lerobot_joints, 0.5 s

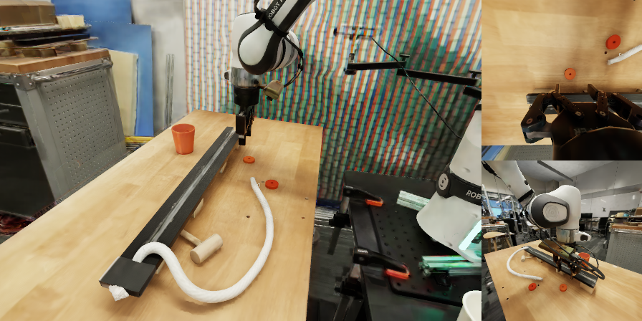R joints -29 23 7 -123 -3 144 -20, 520 -215 76, -3 1 -100, 0 100 1, 68. Camera 357 557 429, 19 -86 -48, -97 -24 4
{"j1.pos": -29.1, "j2.pos": 23.0, "j3.pos": 6.6, "j4.pos": -122.9, "j5.pos": -2.9, "j6.pos": 144.2, "j7.pos": -20.5, "grip.pos": 82}

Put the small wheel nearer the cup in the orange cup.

{"j1.pos": -29.4, "j2.pos": 22.9, "j3.pos": 6.3, "j4.pos": -127.6, "j5.pos": -2.9, "j6.pos": 150.4, "j7.pos": -21.3, "grip.pos": 82}
